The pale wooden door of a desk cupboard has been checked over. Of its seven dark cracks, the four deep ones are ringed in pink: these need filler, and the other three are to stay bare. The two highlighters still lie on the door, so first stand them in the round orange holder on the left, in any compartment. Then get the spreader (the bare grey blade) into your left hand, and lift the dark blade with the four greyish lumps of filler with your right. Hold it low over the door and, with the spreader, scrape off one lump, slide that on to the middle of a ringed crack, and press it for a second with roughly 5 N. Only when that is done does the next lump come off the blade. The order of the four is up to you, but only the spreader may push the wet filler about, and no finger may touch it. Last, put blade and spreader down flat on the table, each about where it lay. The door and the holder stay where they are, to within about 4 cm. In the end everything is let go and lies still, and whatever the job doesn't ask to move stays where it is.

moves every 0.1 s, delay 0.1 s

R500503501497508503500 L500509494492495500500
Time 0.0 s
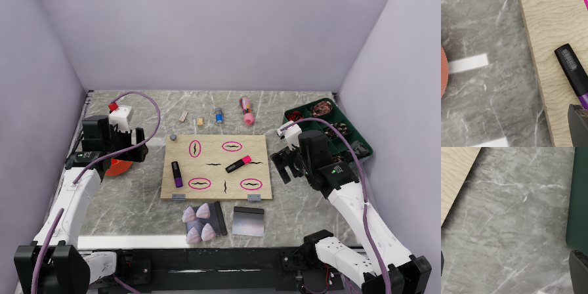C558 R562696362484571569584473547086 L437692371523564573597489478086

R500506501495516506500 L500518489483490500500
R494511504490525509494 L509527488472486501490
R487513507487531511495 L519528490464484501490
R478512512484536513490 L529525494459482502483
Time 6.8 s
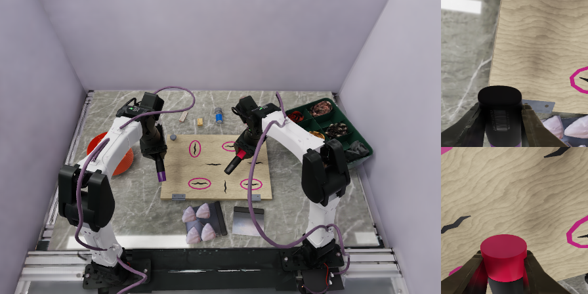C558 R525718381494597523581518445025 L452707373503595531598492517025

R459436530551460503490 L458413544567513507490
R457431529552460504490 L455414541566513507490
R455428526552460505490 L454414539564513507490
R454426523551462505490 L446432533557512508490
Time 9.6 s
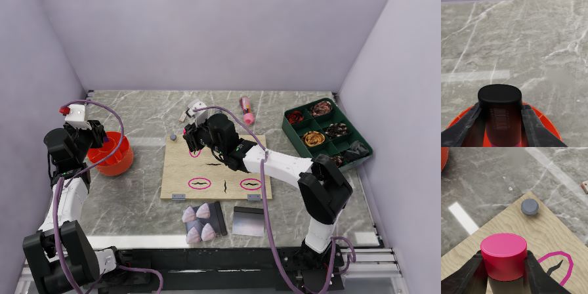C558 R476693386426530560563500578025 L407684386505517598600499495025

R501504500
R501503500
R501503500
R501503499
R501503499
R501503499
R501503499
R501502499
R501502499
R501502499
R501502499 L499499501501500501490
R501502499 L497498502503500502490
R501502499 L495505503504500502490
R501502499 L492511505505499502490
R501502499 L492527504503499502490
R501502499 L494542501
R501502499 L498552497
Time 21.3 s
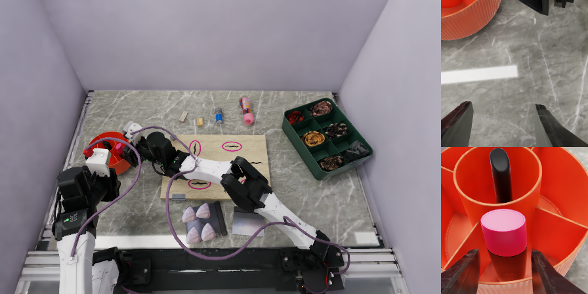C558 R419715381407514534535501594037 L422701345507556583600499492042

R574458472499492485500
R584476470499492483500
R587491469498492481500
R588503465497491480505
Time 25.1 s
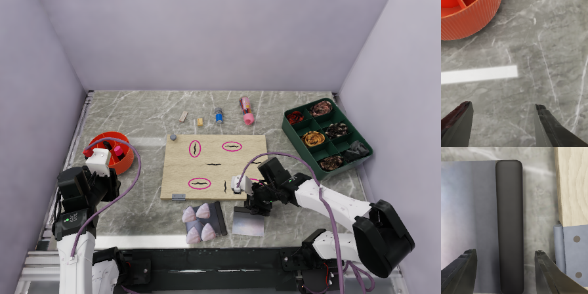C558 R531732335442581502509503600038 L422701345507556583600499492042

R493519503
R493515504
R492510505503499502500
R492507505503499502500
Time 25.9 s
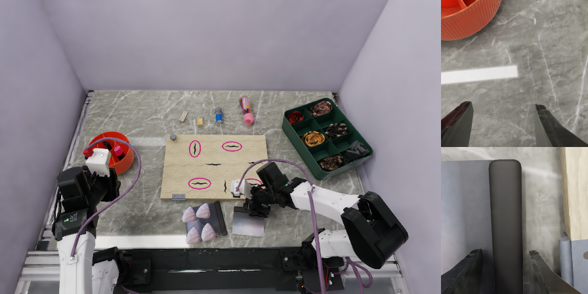C558 R531739335442581503509503600033 L422701345507556583600499492042

R495504502501499500491
R496504502501499500484
R496504502501499500489
R497505501501499499492
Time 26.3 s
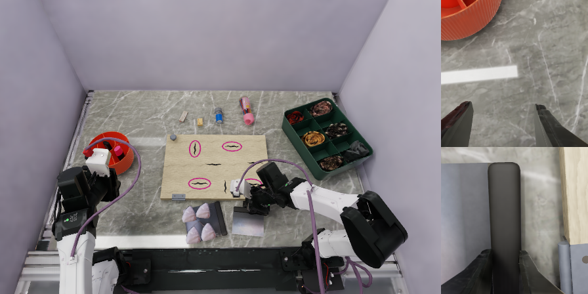C558 R531739336441580503508503600020 L422701345507556583600499492042

R497505501501500499492
R498505501501500499492
R499503501501500499481
R499501500
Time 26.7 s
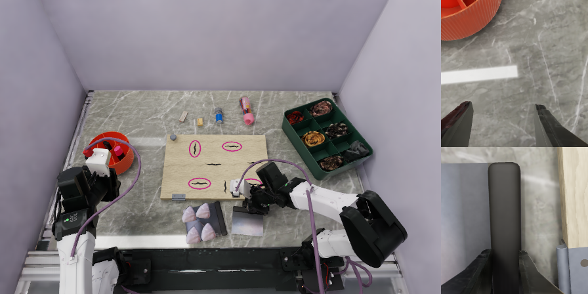C558 R530739336440580503508503600020 L422701345507556583600499492042

hold
hold
hold
hold
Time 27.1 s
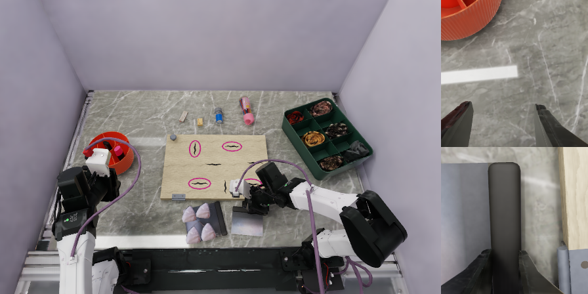C558 R530739336440580503508502600020 L422701345507556583600499492042

R500499501
R501498501500501500490
R501491501500501501490
R501485501500501503490
R499474502500502503490
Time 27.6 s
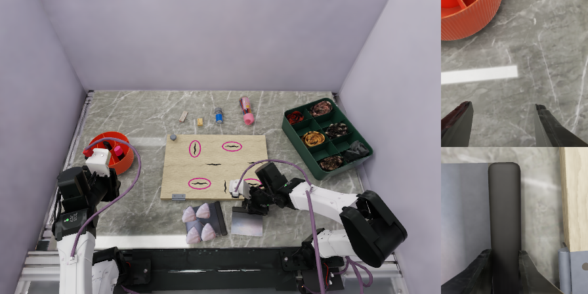C558 R530739336440580503507502600020 L422701345507556583600499492042

R497463504501503504490
R486456513501511504490
R477452522501520504490
R465458531500535501490
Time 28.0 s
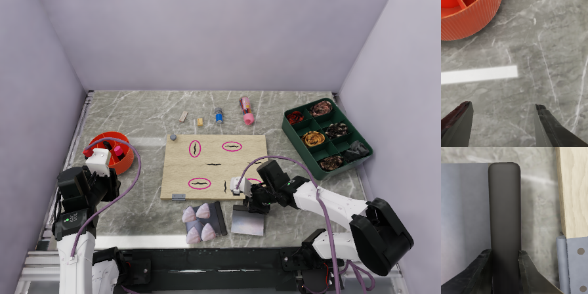C558 R529732336440580505511502599020 L422701345507556583600499492042

R458465537499548499490
R454473544499559499490
R453477552500566499490
R453479554503568501490
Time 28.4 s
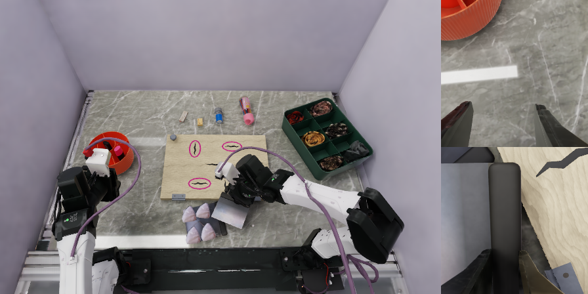C558 R517726342450584523545502590020 L422701345507556583600499492042

R452479554505568502490
R456484549505565501490
R459490544505563499490
R457492543506558500490
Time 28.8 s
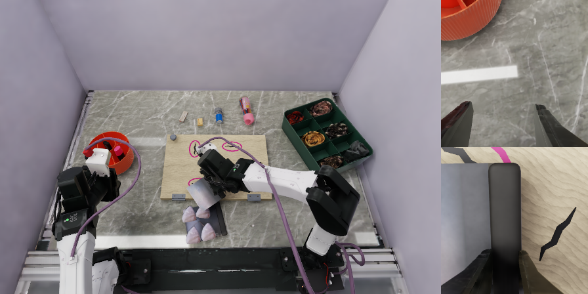C558 R499725355473584546586499552020 L422701345507556583600499492042

R455493542507553501490
R459496539508543503490
R465500535508535504490
R485507524506524502490
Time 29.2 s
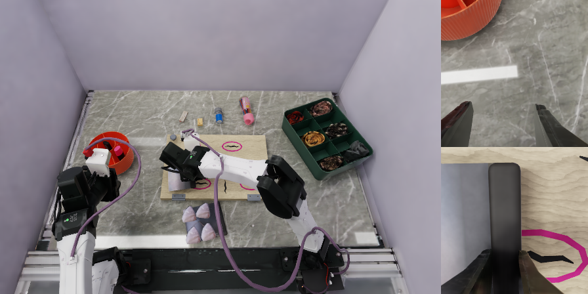C558 R479727367495583556600500510020 L422701345507556583600499492042

R498511515505517500490
R508509508504510498490
R507505508505507498490
R507502508505505498490
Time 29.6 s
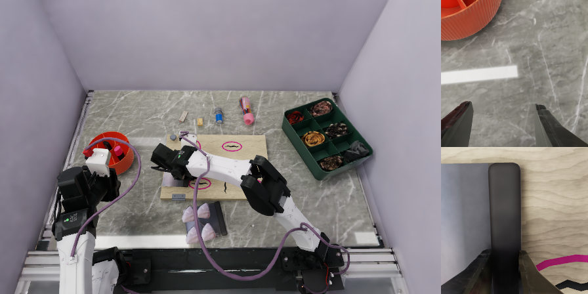C558 R476733370502582557600501496020 L422701345507556583600499492042

R508503507504504497490
R508503507504504497490
R508502506503503497490
R508502506503503497490
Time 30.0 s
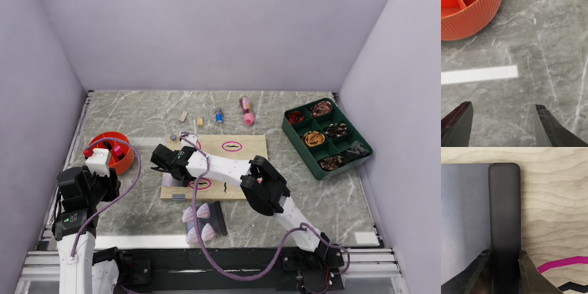C558 R476734370502582558600501495020 L422701345507556583600499492042

R508502506503503497490
R508502506503503497490
R508502506503503497490
R508501506503503497490
R507501505502502497490
R506501503501502497490
R505501503
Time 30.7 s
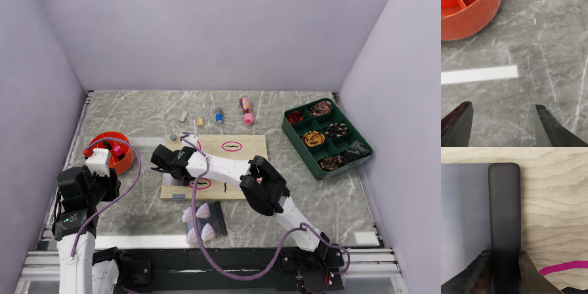C558 R476734371504580559600501493020 L422701345507556583600499492042

R505501502
R505501502
R504501501
R504500501
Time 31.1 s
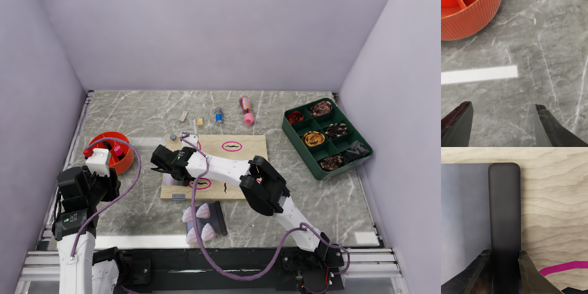C558 R476734371504580560600501492020 L422701345507556583600499492042

R503500500
R503501500
R503501500
R503501500
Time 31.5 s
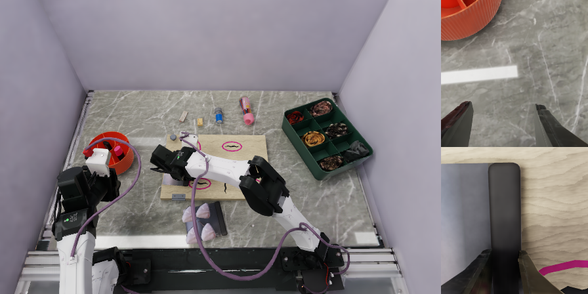C558 R476734371505580560600500492020 L422701345507556583600499492042

R502501500
hold
R498496500501499501514
R494492500502499503500
R491488500503498505511
R483484499502497509500
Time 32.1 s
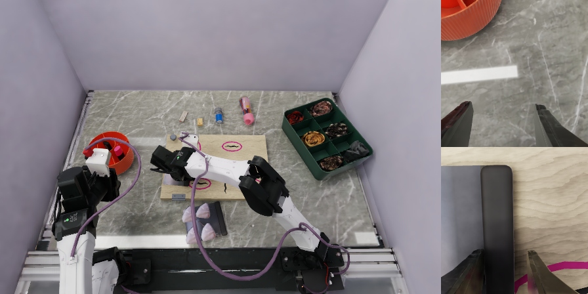C558 R478734371508579561600497491032 L422701345507556583600499492042

R482480499502497510506
R483476499501498510507 L499500500500499500500
R485466496501497511506 L496499502501496501500
R487457492501496511500 L493497504501493501500
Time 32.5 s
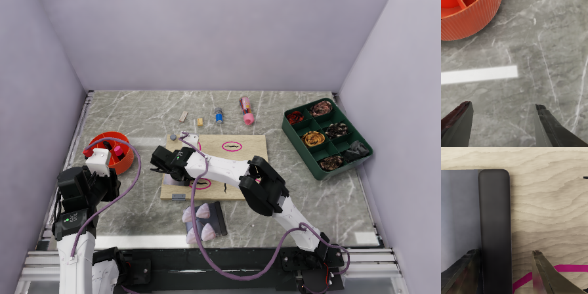C558 R479733372509578562599495491038 L422701345507556583600499492042

R495449479501492512500 L499498510502490501500
R504441466501488513500 L506500515503488500500
R515440448501484514506 L526505523503491499500
R516442439502481518506 L539512528502492498500
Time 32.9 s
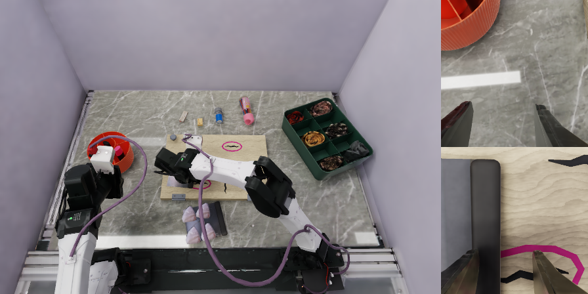C558 R484731368511579561599491494038 L424699347505554584600501494042

R516458434501481519500 L550521531499492497500
R516473432500481519500 L552527531498491497500
R512492438498483517500 L551528531498490498500
R510505444496485516500 L550523532500489499500
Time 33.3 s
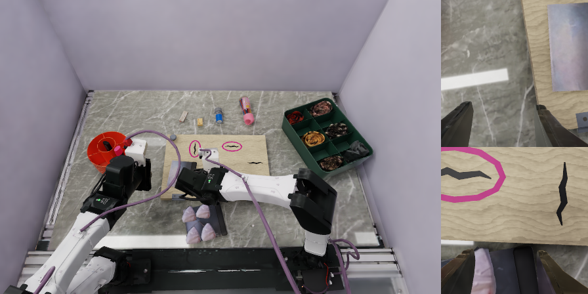C558 R500722347500577563599491511044 L447707356511558581599500486042

R504514457495488514500 L551514535503490498500
R500519466495491512500 L553506540506491497500
R491514475495494512500 L548506538507491497500
R486509481495495513500 L541511533506492497500
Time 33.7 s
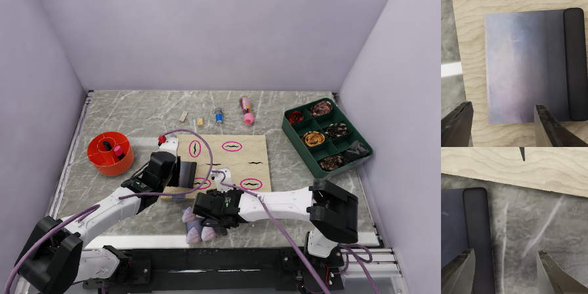C558 R511730336497578562597487520044 L466717364510563577599501486042

R480500486495497514500 L527516524504492498500
R479496489495497515500 L517518518503493499500
R478493489495497514500 L508513512503494500500
R479493489495497514500 L504508510503494500500
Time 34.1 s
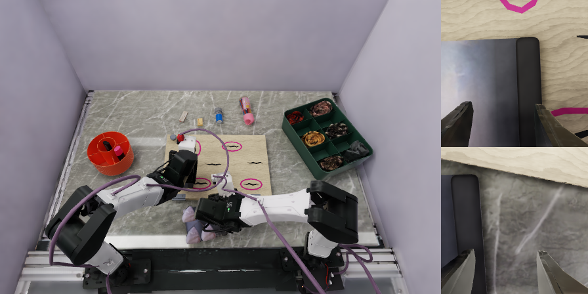C558 R512733334497578562597487521044 L477725370509563577599501487042

R480493489495497514500 L500500508503495500500
R480493489495497514500 L498496507503495499500
R481493489495497513500 L496495505503495500500
R483492491496498511500 L495496504503495500500
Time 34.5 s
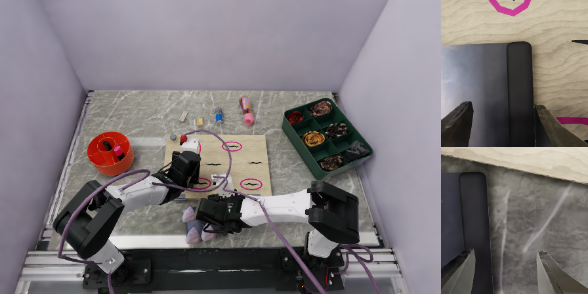C558 R510733333493579561597491522044 L478727371509562578599501487042

R487495494497499508500 L495497504502495500500
R494499497498500504500 L495497504502495500500
R498501499 L495498503502496501500
L497498502501497501500
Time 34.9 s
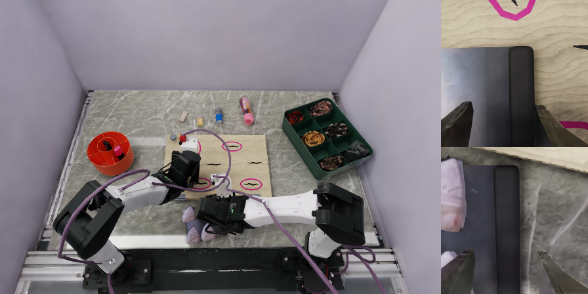C558 R506731332485580558597500524044 L478726371507561579599501490042

R502501501 L498499501
R502501501
R502501501
R502501501 L500502499
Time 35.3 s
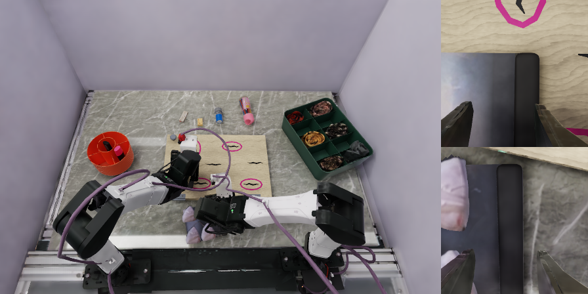C558 R506731331485580558597501524044 L477725372505560580600501492042

R503501501 L500502498
R503501501 L500502499
R502501501 L500502499
L500502499
L500502499
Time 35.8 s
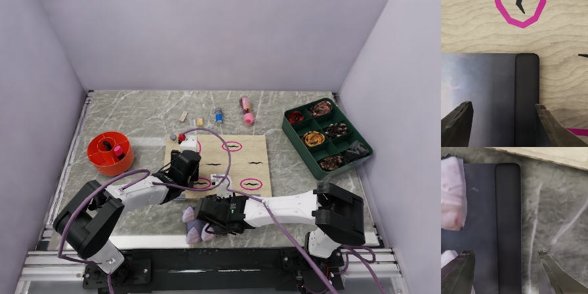C558 R506731331485580558597501524044 L477725372505560580600502492042

L500502499
L500501499
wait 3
L500499498
L500497498499500500500
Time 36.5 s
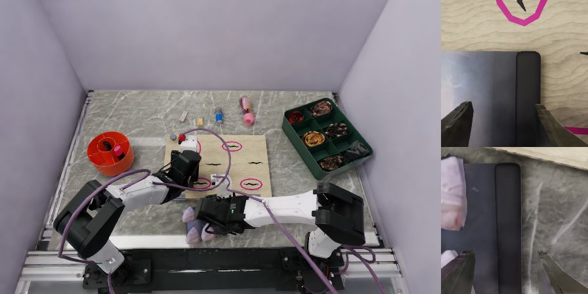C558 R506731331485580558597501524044 L477726372505561579600502492042

L504494499
L509489500501500499500
L512491500
L512496499
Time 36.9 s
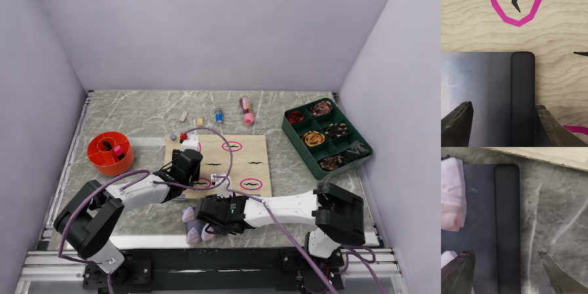C558 R506731331485580558597500524044 L478725372505561579600502492042

L506503498
L502507499500498500500
L498506499
L497503501
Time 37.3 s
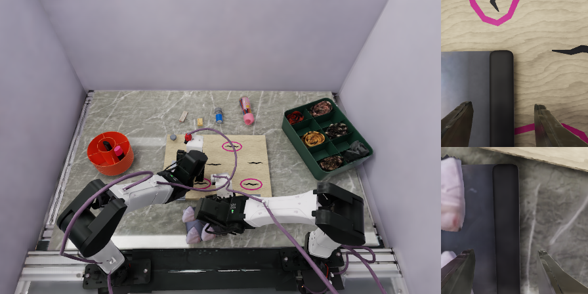C558 R507731331486580558597500524044 L482725371507561579599502490042

L497501501
L497501501
L498501501
L498501501
L498501501
L498501500
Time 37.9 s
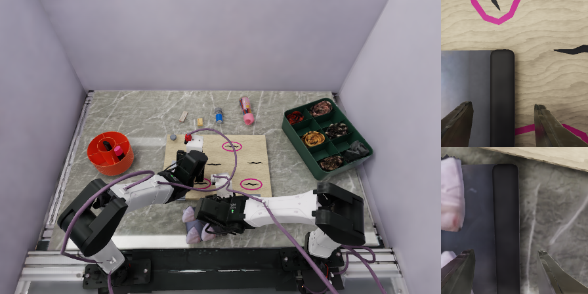C558 R507731331486580558597500524044 L482725371506561579600502491042

hold
L498502499
L498503498
L498503498
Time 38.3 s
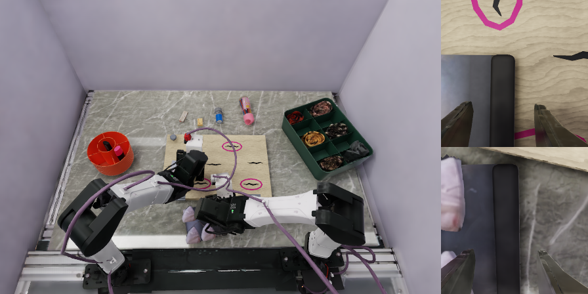C558 R507731331486580558597500524044 L482724372506560580600501492042

L498503498
L499501499
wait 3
R499502500 L500503499
R499504500500499499500 L500505500
R498509500 L500512500
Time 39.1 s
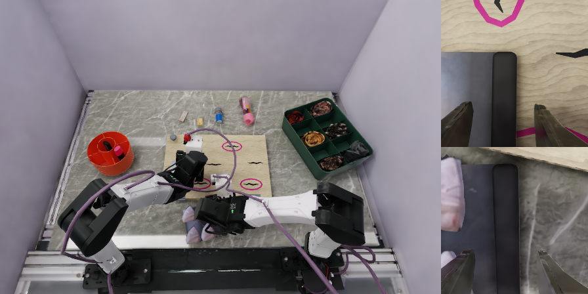C558 R507731331486580558597500524044 L481725371506560580600501492042

R496513499 L501516502
R496516499 L502520502
R496517499500499500500 L503519503
R498515499 L503512503
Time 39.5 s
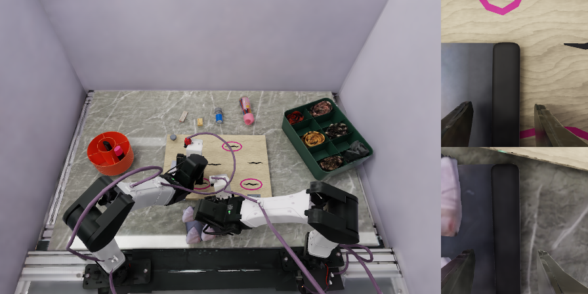C558 R506734332487581558597498524044 L481730371505562579600502492042

R499513499 L503507504
R501511498 L503503503
R501510498 L503504502
R502510498500499501491 L502505501501501500492
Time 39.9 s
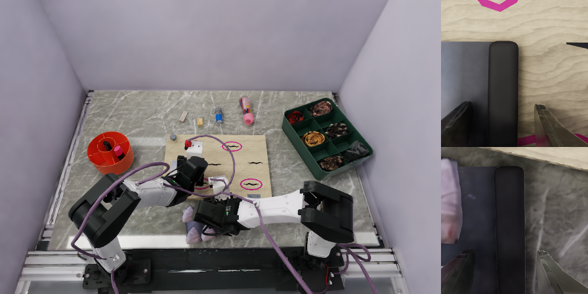C558 R506737332487581558597498524044 L481733371505561579600502492042

R502510498500499501491 L501507500500501500492
R502509498500499500487 L501507499499502501487
R502508498500499500493 L501508498498502501492
R502506498500499500488 L501508497498502501487
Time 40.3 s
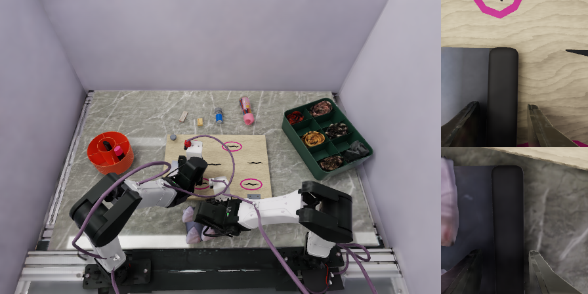C558 R506739332487580558597499524032 L481733372505559581600501493031

R502506498500499500492 L501508496498502501492
R503506498500499500485 L501509496497503501484
R502506497499499500489 L501509496497503501489
R502504497499499500479 L501507496497502501480
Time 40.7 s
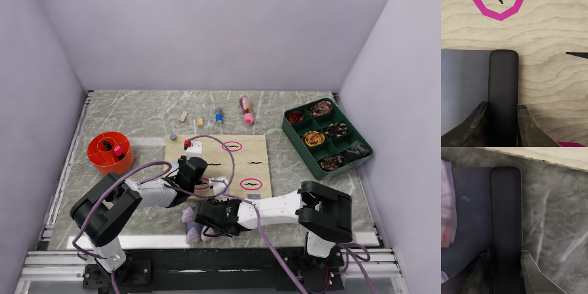C558 R506739332487580559597499524021 L481733373505558581600501493020

R502502497499499500481 L501505495497502502480
R502502497499499500482 L501505496497502501481
R502502497499499500482 L500505496497502501490
R502502497 L499505497497502501490
R502502497 L500505496497502501490
R502502497 L500505496497502501490
R502502497 L501505496497502501490
R502502497 L501504496497502501490
R502502497 L500504496497502501490
R502502497 L500504496497502501490
R502502497 L500504496497502501490
R502502497 L501504496497502501490
R502502497 L501504496497502501490
R500498497500499501490 L502496500500501500490
R497494497500499503490 L503488504503500498490
R495488497501498505490 L504477508507500496490
R492482498501498506490 L504465511511499495490
R493478498501498506490 L504457511512499495490
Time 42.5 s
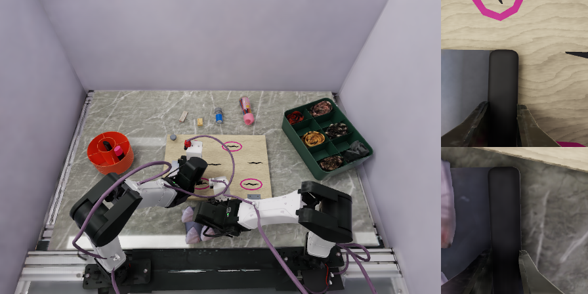C558 R506739332487580559597499524020 L482733372506558581600501492020

R492474498501499506490 L503448511513498495490
R493471498501499505490 L500439511513497495490
R493469498501499504490 L499434510512497495490
R491466499501498505490 L499433508510500494490
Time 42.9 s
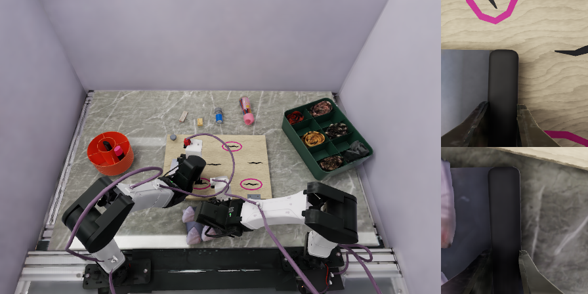C558 R507736331486580559597499524020 L482728371509558581599499490020

R487462500501497506490 L500432507508503492490
R485460507501493506490 L499435504506506490490
R484461513501489506490 L496440501503509489490
R486463527500485505490 L493442499502510488490
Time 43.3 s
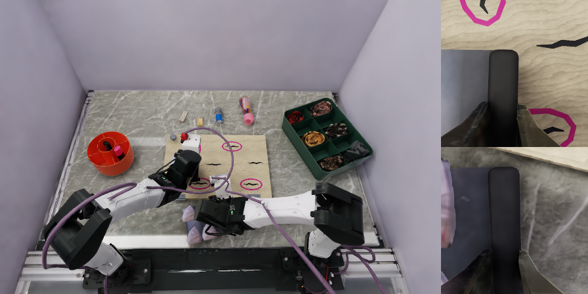C558 R506731331485580558596498528020 L482717368518559579598494483019

R488464540500482505490 L493443498502512487490
R488464555501481506490 L494441498504512486490
R485462562502478508490 L495440499505512485490
R483461566503477509490 L498437503507511485490
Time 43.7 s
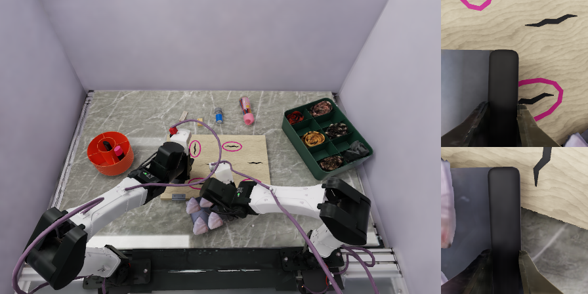C558 R510728343482582554592495538020 L478709364532563571595482473019

R481461568503475509490 L501435506509511484490
R481467569504475508490 L513438512510511483490
R482476568503474507490 L522442515511512482490
R485485566502474505490 L539452518511513481490
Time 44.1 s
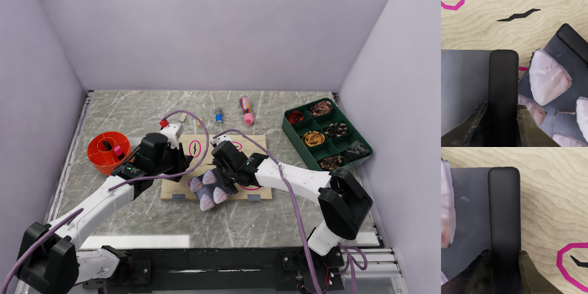C558 R511721363473582550586497551020 L478700362548560564588468464019

R487488566502474505490 L551461522509514481490
R487486568503476506490 L559468526509513480490
R489487567502477506490 L564466527509513479490
R489488563502479506490 L561464530511512479490
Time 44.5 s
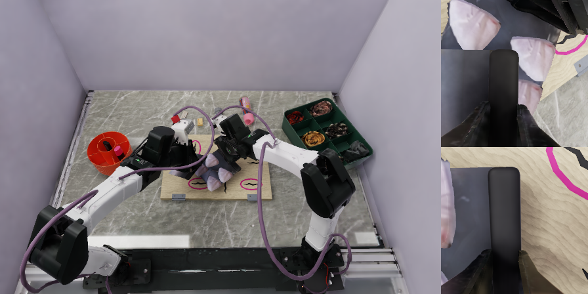C558 R512723384466584543577497564020 L490701364563558552577456455019

R490489558502480506490 L555463535512510480490
R491494546501483506490 L544471542512507482490
R492498537500485505490 L535479545512504485490
R493501527499488505490 L526484545511502488490
